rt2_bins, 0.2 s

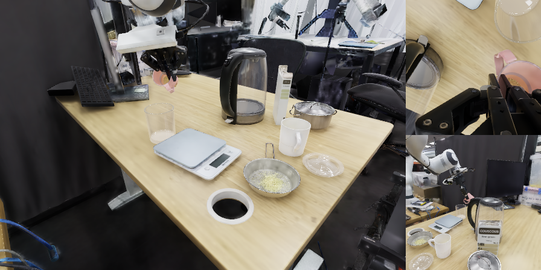R 751 162 181, 17 -38 -91, 77 62 -12, 9. Camera 202 527 344, 66 -57 -49, -67 -74 -3

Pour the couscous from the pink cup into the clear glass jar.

0 128 128 128 128 128 129 255
